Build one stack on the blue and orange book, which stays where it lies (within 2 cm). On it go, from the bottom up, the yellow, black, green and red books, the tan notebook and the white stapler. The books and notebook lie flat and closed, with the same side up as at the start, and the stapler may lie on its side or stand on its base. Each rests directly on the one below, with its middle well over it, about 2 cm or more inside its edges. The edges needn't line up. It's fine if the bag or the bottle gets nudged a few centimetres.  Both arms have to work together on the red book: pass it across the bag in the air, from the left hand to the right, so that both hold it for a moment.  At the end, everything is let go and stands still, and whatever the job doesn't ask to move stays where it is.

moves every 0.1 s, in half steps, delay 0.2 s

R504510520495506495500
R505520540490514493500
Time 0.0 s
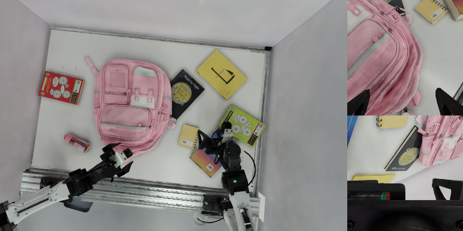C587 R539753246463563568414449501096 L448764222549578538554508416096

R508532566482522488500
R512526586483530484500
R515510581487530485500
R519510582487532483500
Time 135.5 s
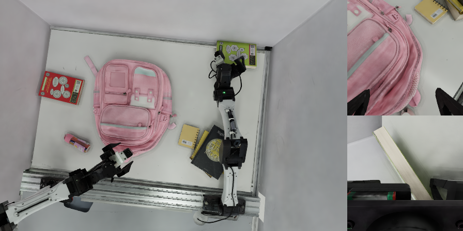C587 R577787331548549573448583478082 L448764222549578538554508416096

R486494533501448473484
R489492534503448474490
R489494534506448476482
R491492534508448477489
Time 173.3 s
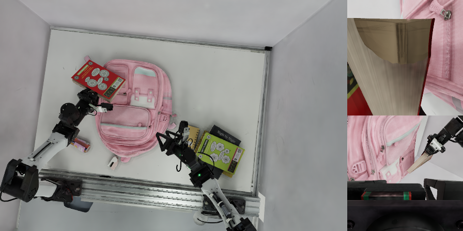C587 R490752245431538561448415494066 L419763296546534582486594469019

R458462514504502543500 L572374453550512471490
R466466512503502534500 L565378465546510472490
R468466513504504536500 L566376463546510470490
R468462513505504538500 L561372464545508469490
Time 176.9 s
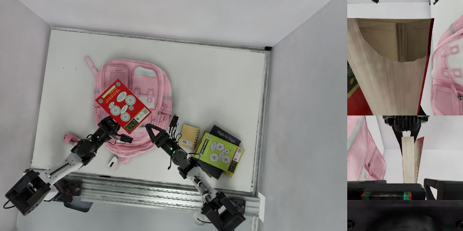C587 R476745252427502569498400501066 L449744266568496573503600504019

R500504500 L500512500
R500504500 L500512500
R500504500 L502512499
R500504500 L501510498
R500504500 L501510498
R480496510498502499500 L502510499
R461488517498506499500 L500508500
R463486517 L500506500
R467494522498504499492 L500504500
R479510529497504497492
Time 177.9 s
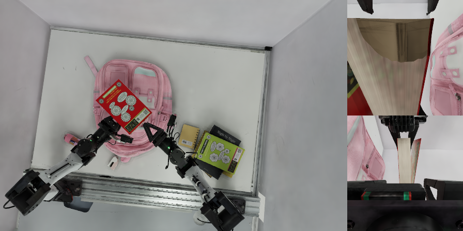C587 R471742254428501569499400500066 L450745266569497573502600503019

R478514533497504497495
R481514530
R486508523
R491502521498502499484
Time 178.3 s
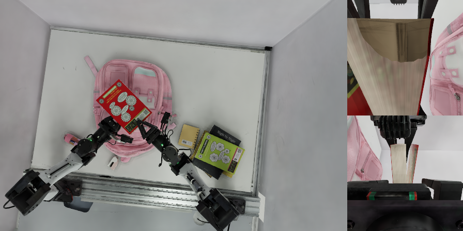C587 R467743257428502570498400501058 L450745266569497573502600502019

R491502519498502499484
R493504519498502499489
R490506517
R496508514
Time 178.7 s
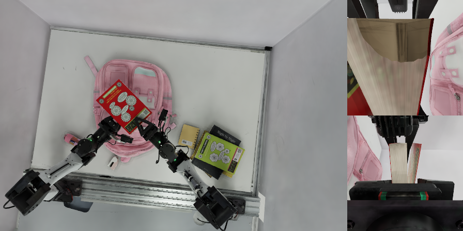C587 R465743260429502570498400501043 L450745266569497573502600502019

R499506511498500499480
R500504508498500499480
R500502506500500500464
R499500504500500500471
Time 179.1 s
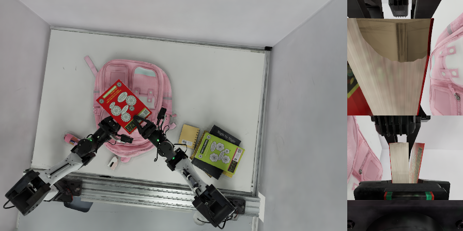C587 R464744261429503570498400502033 L450745266569497573502600502019

R499500504500500500472
R501500504500500500472
R502500506
R501500504
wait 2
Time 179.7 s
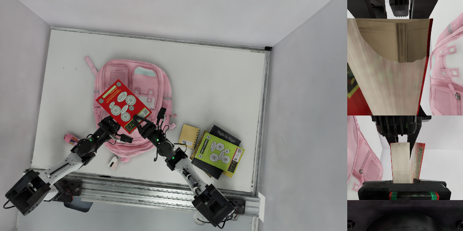C587 R463744262429503570498400502029 L449745266568497573502600503019

hold
L499502498500500500514
L499502498500500500505
hold
R502506499 L501504498
R501506498503500495490 L501508498
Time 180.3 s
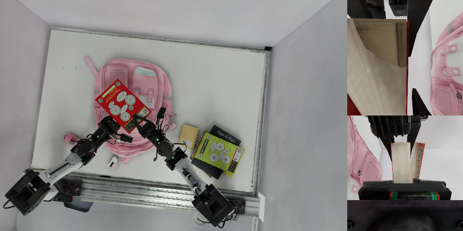C587 R463743262429502570500400503028 L449745267568496573502600504026

R502506499503500495490 L501508498
R502506499503500495490 L501508498
R502506499503500495490 L498508494
R502506499503500495490 L493510490
R502506499503500495490 L484510480496500501506
R502506499 L475512470496500501506
R504504501 L463512456496500501507
R510502506 L455508450
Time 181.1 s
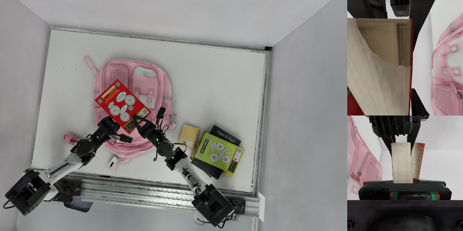C587 R462743261427502569499400503028 L448745265568496573502600504028

R516500514501508498490 L446508442498500501510
R528498525501514498490 L441506440498500501509
R536494533501520498490 L432504436498498501527
R547490547499526498490 L425500434501496502522
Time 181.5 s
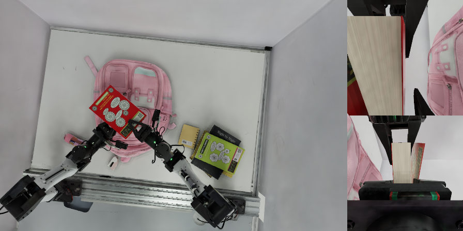C587 R458743256421502562499400502028 L443746259569497572502600502035

R558492558498532499490 L432498449502494501515
R596490560492542494490 L433488453506492500521
R631486559488550493490 L429486456506490500521
R632490563485552492490 L438486472506488500514
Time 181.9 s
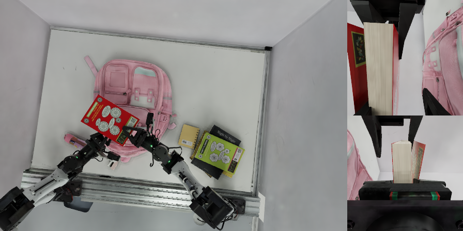C587 R452741250415499553499400498027 L436747246573499569502600499065

R640492562481554493475 L434478479508484498500
R648492562480554495477 L441482506507476496500
R641502564478554496478 L447492517506474498500
R611468519483536505479 L468512517501482504500
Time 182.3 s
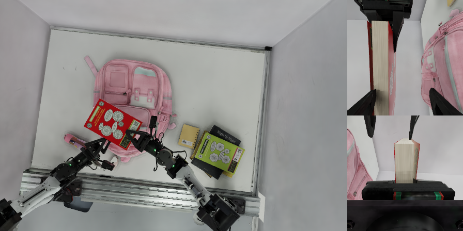C587 R464741252421508561490400500021 L431743239574496567504600502078

R559402465495512520479 L482546516491486513500
R544364434504498528479 L483554515490488515500
R528358446510496535490 L485554515490490515500
R532370451507498533490 L489550511490492515500
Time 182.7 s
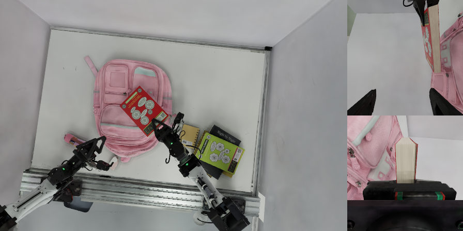C587 R483752257438527573476404516021 L428738240571489569509599507078

R544396456502500529490 L491534507493494510500
R560416448494500523490 L497520503496498507500
R569412441494502523490 L500512500
R567404442496500524490 L502506499
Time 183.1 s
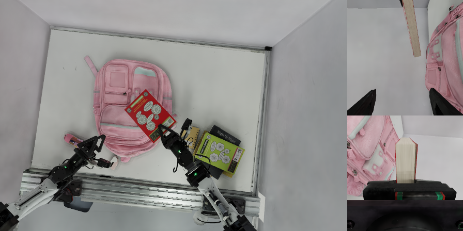C587 R493743250440528575476404517021 L426744241569495573503600503078

R562408439496500524490
R562420439494498523490
R562432439493498521490
R562448439491498519490
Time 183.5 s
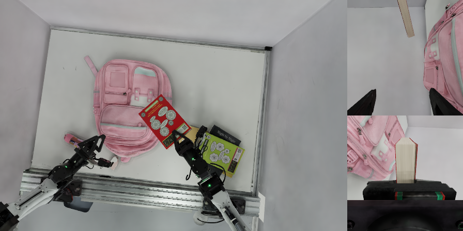C587 R505737245444531577476405520021 L426745241568497573502600503078

R560460439490498517490 L499496498
R556468441490498517490
R552480442492498517490
R550488442493498519490 L501496498
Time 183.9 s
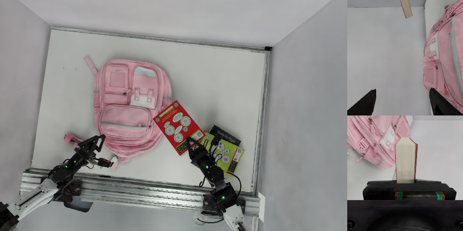C587 R519735239449536578474407526021 L426745242568497573501600503078

R550494442493496519490 L501496498
R549494445495496518490 L501496498
R547492447497494518490
R541494447497494518490
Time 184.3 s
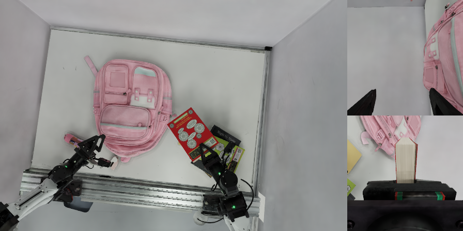C587 R533739232454543578473410534021 L426745242568497573502600503078

R539496447496492516490
R537498448496492516490
R535500448496490516490
R509492460500486516490
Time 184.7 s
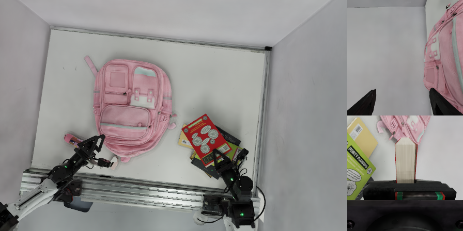C587 R546743226460548578473412540021 L426744241568496573502600503078

R500492463500484516490
R493488467503482518490
R497486468503484518490
R501484475505488517490
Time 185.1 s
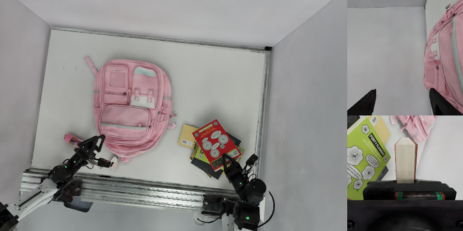C587 R556748220462553576472415545021 L426744241569496573502600503078

R490480478505486517490
R475472486508484521490
R474468491508486521490
R476464494510488520490
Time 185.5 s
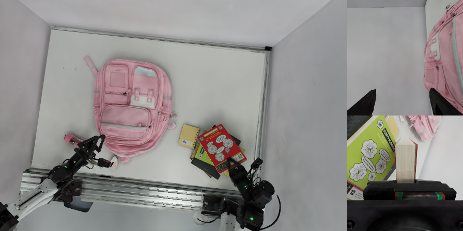C587 R562751216464556575471417548021 L426744241569496573502600503078

R480464495510490520490
R482462497510492520490
R484462496510492520490
R485462498510492520490
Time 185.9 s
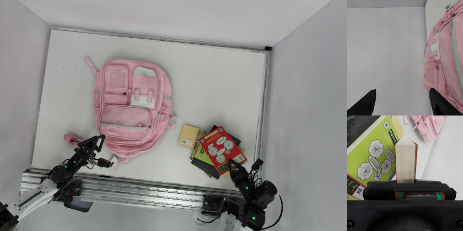C587 R563753214463556574470417548021 L426744241569496573502600503078

R481460499508492521490
R478458502507494519490
R474458503509494518490
R474458503507496519490
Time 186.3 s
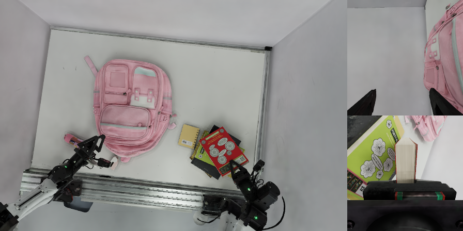C587 R564753213462556574470417547021 L426744241569496573502600503078

R474460503508496521490
R474460503508496521490
R476462505507496519490
R479462506507496519490
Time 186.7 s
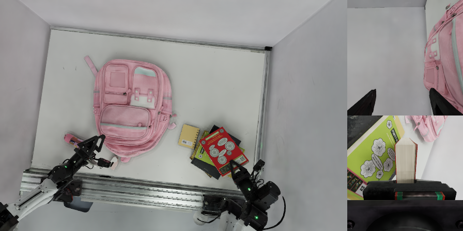C587 R564753213462556574470417547021 L426744241569496573502600503078

R481470505507498517490
R485480504504498515490
R490492503501500510490
hold
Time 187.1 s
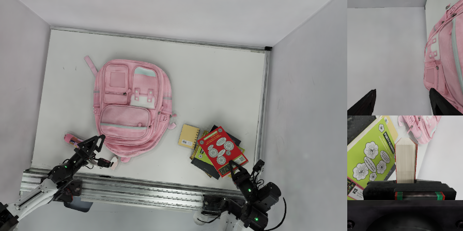C587 R562748214458551575474414544021 L426744241569496573502600503078

R503502503
R505502503
R505502503
R505502503
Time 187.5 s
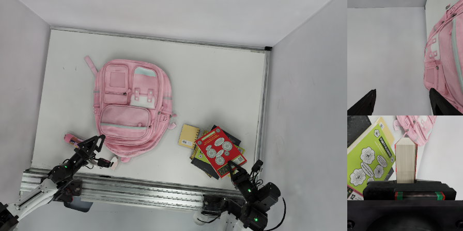C587 R561748214456550575477413544021 L426744241569496573502600503078

R505502503
R504504501
R502504499
R502502499
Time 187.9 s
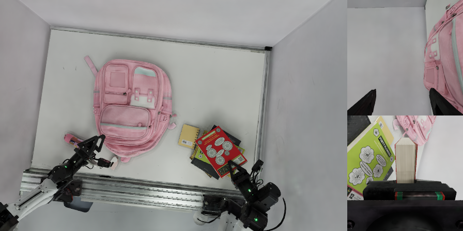C587 R561747214456550575476413544021 L426744241569496573502600503078

hold
R505524503
R507544504
R505550505
R504554501
R504536499
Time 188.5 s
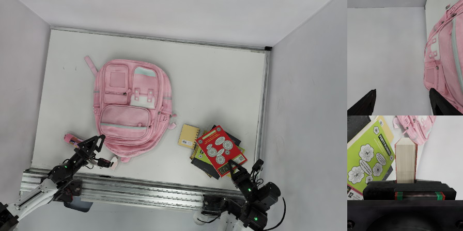C587 R561749215457549575476413543021 L426744241569496573502600503078

R504526499
R505530495495500495517
R506540490488500493517
R507550488480500489530
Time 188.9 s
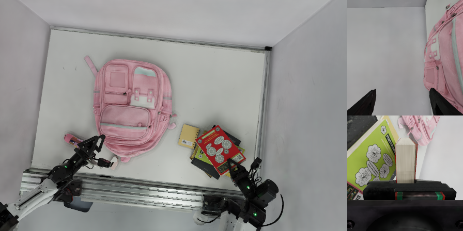C587 R562754215456550575476413544021 L426744241569496573502600503078

R508558483473502487515
R511564478469504486521
R513566471469506486512
R517564464471506487510
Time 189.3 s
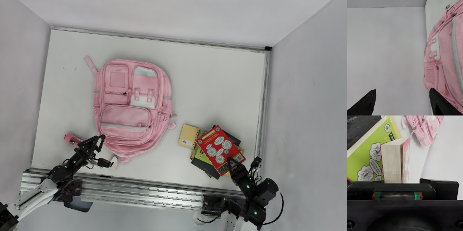C587 R562757215457553573472415545055 L426744241569496573502600503078

R519562455473506491500
R517562451473506493505
R518564447474506495500
R511562445474502497500
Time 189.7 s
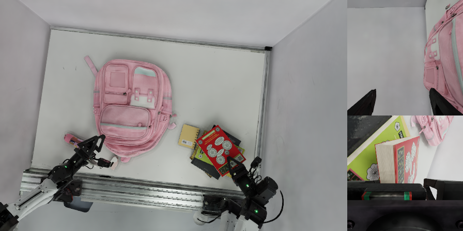C587 R564760214460558571468418548066 L426744241569496573502600503078

R507562444475502499500
R501556444476500503500
R495546445478498504500
R491538446481498505500
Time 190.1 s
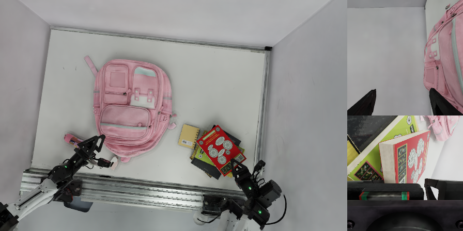C587 R569763211464561570466421552068 L426744241569496573502600503078

R488532449483496507500
R486512450484496509500
R485494452482496511500
R482456459482496511500
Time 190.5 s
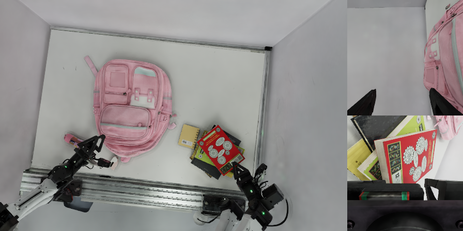C587 R571765206467563570465423553068 L426744241569497573502600503078

R478428467484496511500
R471448471485496513500
R467480470483498515500
R466514468481500520500
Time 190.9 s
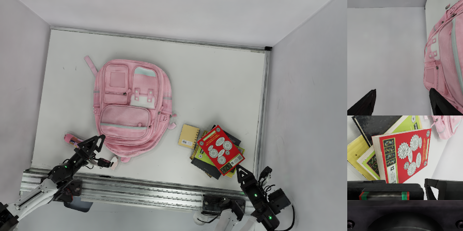C587 R573754205468563570461423551068 L426744241569497573502600503078

R469522469480500518500
R473520472482500516500
R476520474483502513500
R479520477483502513500
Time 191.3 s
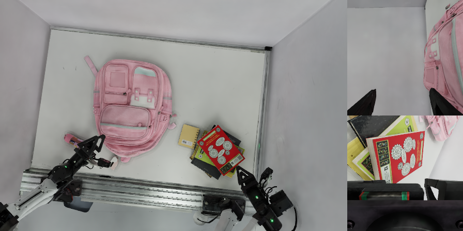C587 R572753205465563569463423552068 L426744241569497573502600503078

R484518480486502510500
R489516482488502508500
R492516486489500505500
R495512491492500502500
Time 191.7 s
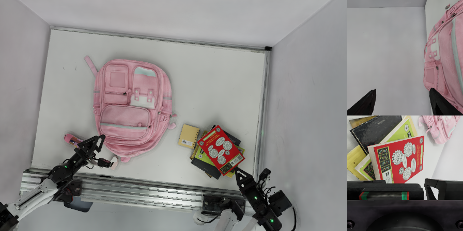C587 R570754203462564567467424555068 L426744241569497573502600503078

R499508496
hold
hold
hold
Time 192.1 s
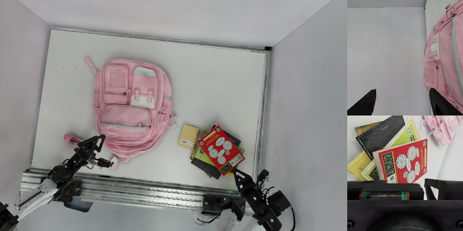C587 R569755201462566564468425558068 L426744241569497573502600503078

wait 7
R482482509500494492500 L490500509500494500500
R461468517496490485500 L479500521500490500500
R439472526491484476506 L465500531500484500500
R434476533491488467506 L453500540500480500500
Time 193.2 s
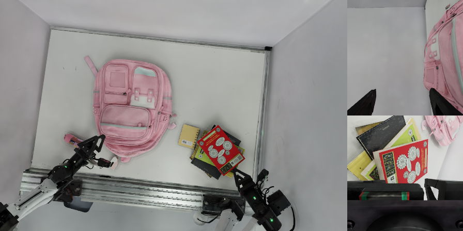C587 R567755202461567563465426558068 L426744242568497573502600503078

R458486535491500469500 L460500534500484500500
R466494543491508469500 L454500536500480500500
R471500552493512467500 L449500539500478500500
R473498551497510468500 L450500537500480500500
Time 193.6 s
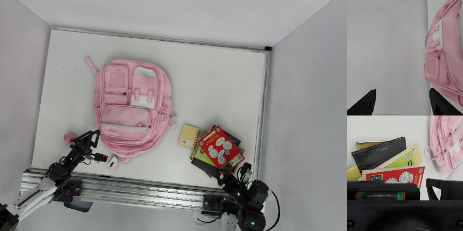C587 R552754202458576550443435551074 L420744247561497579502600503078

R466496557501508466505 L439500540500476500500
R466492564505510465505 L433500542500474500500
R465486562508508469500 L439498536500478500500
R453486563508502469500 L435498535500476500500
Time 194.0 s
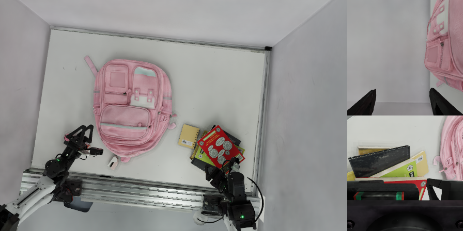C587 R542759206469587538429452551078 L410745254550497586501600503078

R450486566508502469500 L431498534500476500500
R452482559511500472500 L436498531502478499500
R442486560509496473505 L437496526502478499500
R443490557508496471505 L442496523502480499500
